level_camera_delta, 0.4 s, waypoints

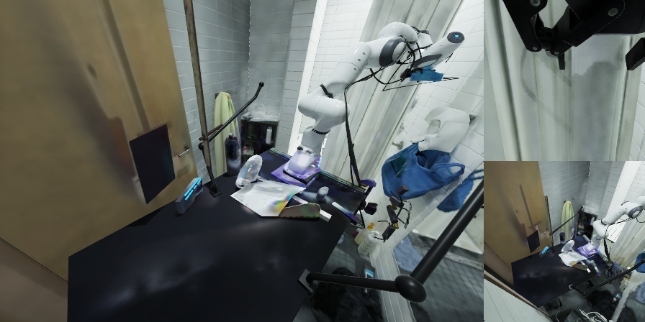R 1147 111 1177, 35 63 70, 89 1 -45, 76. Camera 568, 0 55 84, 100 0 0

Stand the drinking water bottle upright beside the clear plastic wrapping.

R427497450496499502508
